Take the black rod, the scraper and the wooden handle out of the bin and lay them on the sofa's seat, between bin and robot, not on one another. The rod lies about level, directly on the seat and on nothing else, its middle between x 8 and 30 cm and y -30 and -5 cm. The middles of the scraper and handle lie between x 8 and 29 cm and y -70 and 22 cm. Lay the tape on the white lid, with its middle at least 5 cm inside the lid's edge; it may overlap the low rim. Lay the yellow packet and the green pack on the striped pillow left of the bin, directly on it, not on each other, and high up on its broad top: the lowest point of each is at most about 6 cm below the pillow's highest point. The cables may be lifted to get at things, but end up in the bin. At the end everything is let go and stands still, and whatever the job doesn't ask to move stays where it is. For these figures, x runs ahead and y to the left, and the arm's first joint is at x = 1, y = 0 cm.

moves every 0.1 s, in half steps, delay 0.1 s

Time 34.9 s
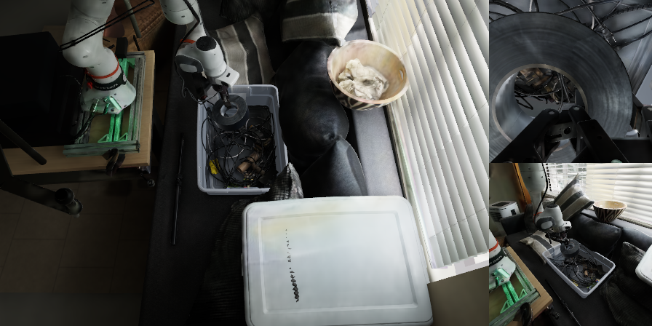C564 R482803473518598500476504597042e429642472

R539392391496482498490
R547384372496482498490
R547404403496488495490
R550400403495486494490
R550398403495484494490
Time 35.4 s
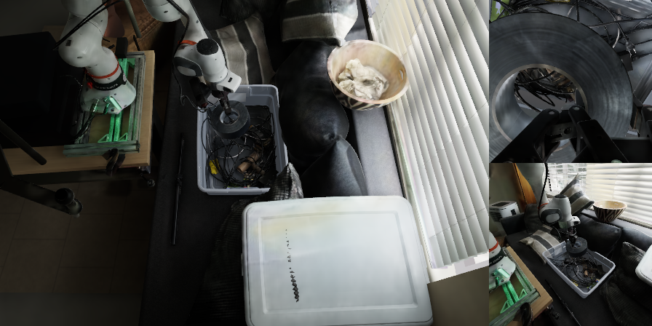C564 R482790455513599501468504595042e417632464

R552390391495482497490
R557380371495482497490
R563398398495486494490
R570398391494486492490
R574400386493484495490
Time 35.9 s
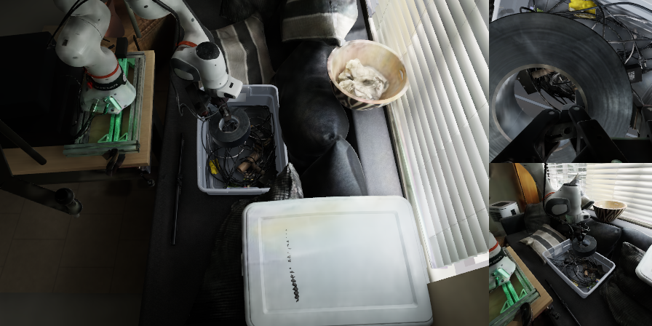C564 R481776437509600501459503591042e405625459

R575408384493484495490
R573424407493488495490
R575430409492490494490
R574434411492488494490
R572440424494490492490
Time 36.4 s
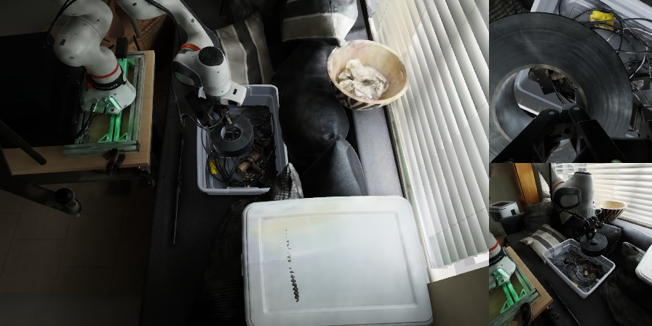C564 R483766421506600500452503588042e400624456

R576440410492490494490
R580442399493488495490
R585442387492488496490
R584452398492490496490
R587462393492490496490
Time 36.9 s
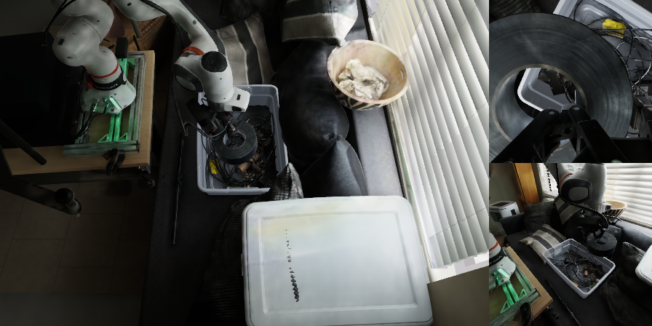C564 R486759409505600500447503585042e400624454

R590470390492488496490
R594472382490486498490
R590474396492488496490
R593476390490488498490
R595478389490488498490
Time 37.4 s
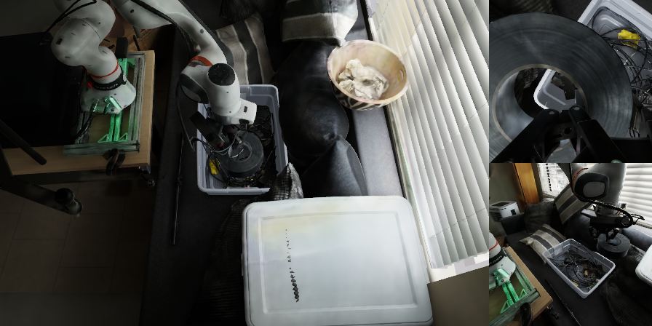C564 R490757395503600500442502581042e405627450

R598478381490486498490
R593480393490488498490
R593482390490488498490
R595484386490488498490
R598484381490486498490
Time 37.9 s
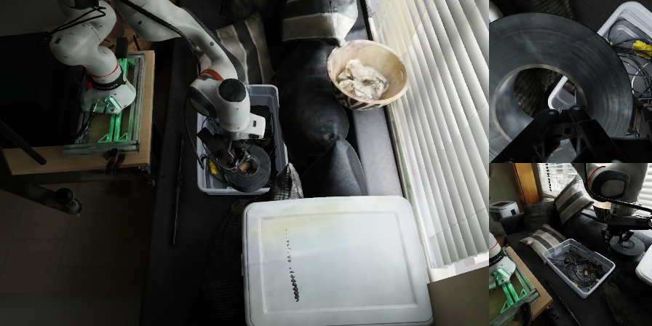C564 R495757381501600499437502578042e412633444

R591484394490488498490
R593486390490488498490
R595486389490488498490
R598486384489486499490
R591486397490488498490
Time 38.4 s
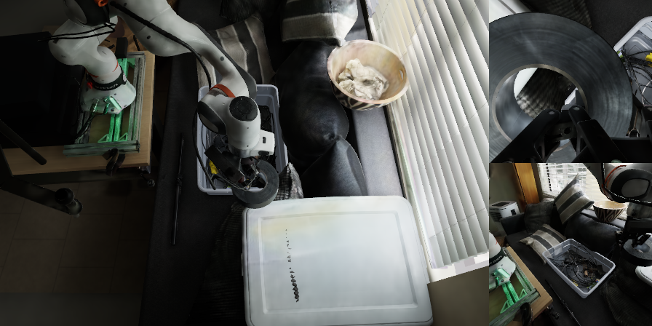C564 R501757366499600498433501574042e418640437

R593488396490488498490
R593488393490486498490
R598488386489484499490
R592488402490486498490
R592508404489488496490
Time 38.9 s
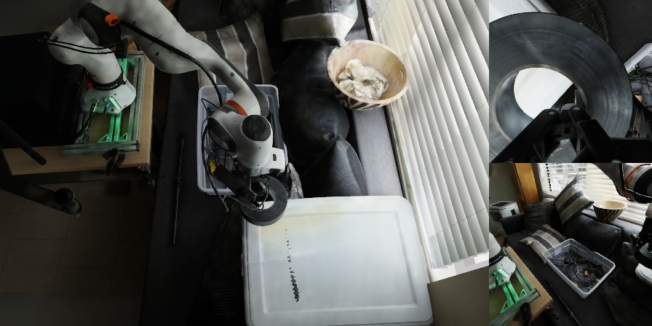C564 R506756351496600497429500571042e424651430

R590528408489488496490
R590542411490486498490
R583534428492488496490
R577538448491490495490
R568536466491492492490
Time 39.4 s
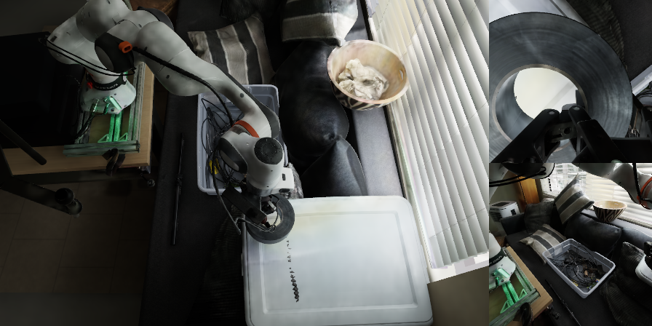C564 R511763339494600496426499568042e429666422

R563532481492494494490
R559526487491494492490
R560518484491494492490
R558514482489494491490
R558510482489494491490
